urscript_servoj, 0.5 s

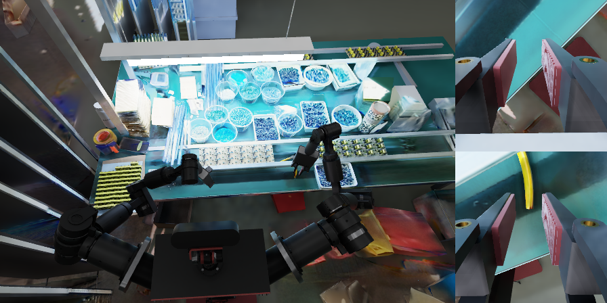R joints -84 62 125 -116 49 131 43, 410 -446 51, 0 0 -100, -41 -91 0, 24. L joints 28 103 -52 -92 -37 116 -44, 348 29 95, 12 -13 -98, -69 -72 1, 23. Camera -151 -43 1285, 50 -3 -87, -5 -100 0
servoj([-1.4716, 1.0816, 2.1744, -2.0273, 0.8573, 2.2857, 0.7440]) # right
rq_move(183) # right
servoj([0.4915, 1.8029, -0.9023, -1.5993, -0.6458, 2.0329, -0.7705]) # left
rq_move(187) # left

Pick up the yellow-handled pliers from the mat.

servoj([-1.4799, 1.0701, 2.1666, -2.0257, 0.8772, 2.2753, 0.7568]) # right
rq_move(185) # right
servoj([0.4914, 1.7868, -0.8726, -1.6131, -0.6695, 2.0223, -0.7880]) # left
rq_move(184) # left
